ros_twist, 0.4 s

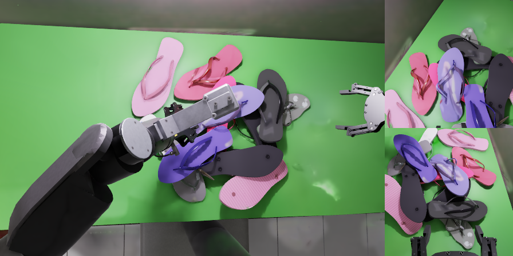R 380 -221 288, 10 56 -82, 98 -18 0, 70. L 361 115 230, 25 -48 -84, -90 -44 -1, 33. Camera 302 203 848, 7 -15 -99, -1 -99 15

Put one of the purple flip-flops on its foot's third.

right_twist: {linear: {x: 0.000, y: 0.000, z: 0.000}, angular: {x: 0.00, y: 0.00, z: 0.00}}
right_gripper: {position: 0.070}
left_twist: {linear: {x: -0.002, y: -0.102, z: -0.034}, angular: {x: 0.07, y: 0.00, z: 0.18}}
left_gripper: {position: 0.032}
